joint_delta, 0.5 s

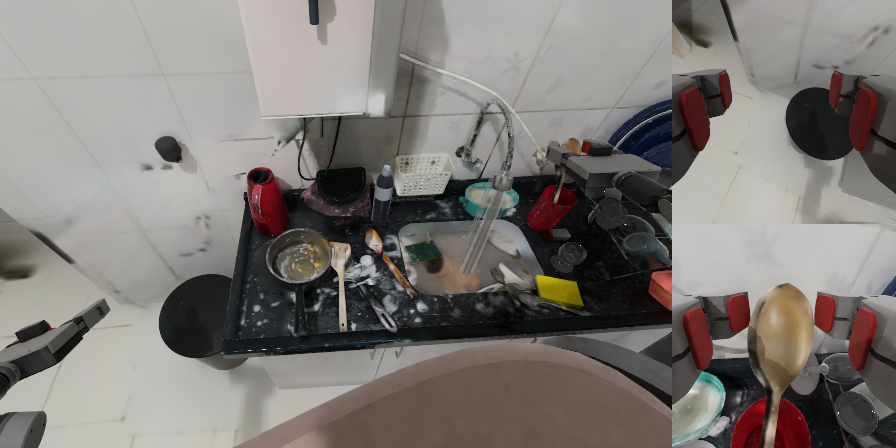R joints -128 -5 -133 57 -76 -44 25, 495 -963 244, 78 -52 -36, -51 -85 13, 57. L joints -89 -92 109 -91 22 47 -30, 613 425 85, 73 3 -68, 3 -100 0, 106. Torso joints 167. Base. Head -24 52. Camera 71 -30 833, 57 -25 -78, -41 -91 0

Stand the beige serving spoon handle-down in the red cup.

R503545487562606402335499 B500500500
